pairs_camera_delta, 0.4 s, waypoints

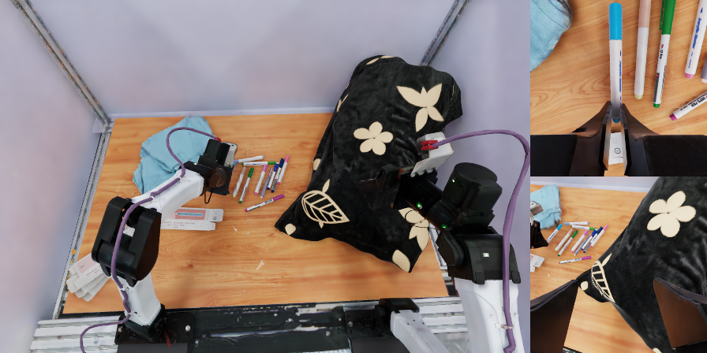R 260 6 652, -34 -56 76, 94 -20 27, 88. L -136 39 957, 13 2 99, 96 23 -13, 12. Camera 902, 1 -49 -87

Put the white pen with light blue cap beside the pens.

R: position x=+0 y=+0 z=+0 | L: position x=+6 y=+1 z=+20 rotation rx=+2.6 ry=+0.2 rz=+0.5 grip=-12
